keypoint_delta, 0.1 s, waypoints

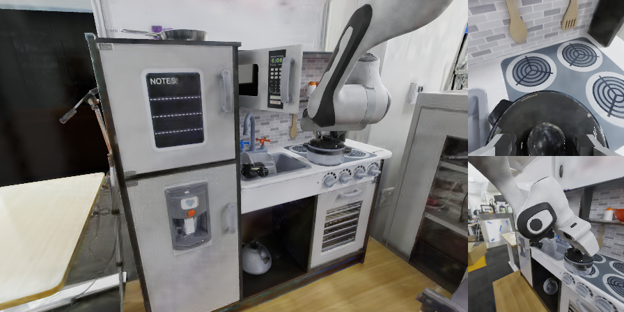R 313 193 752, 1 82 57, 100 1 -2, 45. Camera 290, -1 33 95, 100 3 0

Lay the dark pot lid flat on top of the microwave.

R502503505495501497504500498
